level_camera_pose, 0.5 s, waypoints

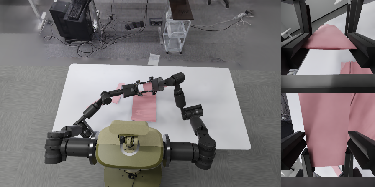R 95 1172 676, -33 86 39, 18 46 -87, 66. L 68 1167 667, 92 21 33, 20 47 -86, 58. Camera 1379, 2 89 46, 100 -2 0
R524793419467586539518546413066 L517792417592521533520547414058

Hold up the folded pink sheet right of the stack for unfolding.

R524793419467586539518546413078 L517792417592521533520547414055
